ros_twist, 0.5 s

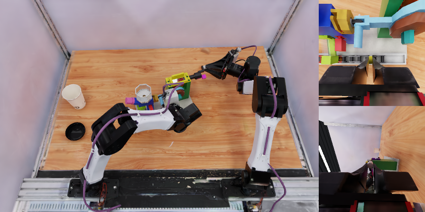R 506 -185 150, 45 89 1, 3 0 -100, 15. L 314 -2 45, 76 23 -61, 29 -96 0, 10. Camera -179 3 955, 51 4 -86, 1 -100 -4

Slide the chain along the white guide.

right_twist: {linear: {x: -0.001, y: -0.001, z: 0.001}, angular: {x: 0.00, y: 0.00, z: 0.00}}
right_gripper: {position: 0.000}
left_twist: {linear: {x: 0.000, y: 0.000, z: 0.000}, angular: {x: 0.00, y: 0.00, z: 0.00}}
left_gripper: {position: 0.000}
